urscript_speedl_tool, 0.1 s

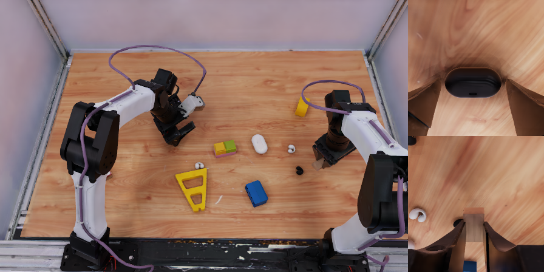R 324 879 424, 22 97 10, 51 -3 -86, 24. L -131 925 556, 30 94 15, 46 -1 -89, 85. Camera 943, -2 86 50, 100 3 0

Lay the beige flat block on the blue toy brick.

speedl(in_tool([-0.198, -0.127, -0.080, 0.33, 0.01, -1.37]), a=5) # right
rq_move(255) # right
speedl(in_tool([0.000, 0.000, 0.000, 0.00, 0.00, 0.00]), a=5) # left
rq_move(18) # left
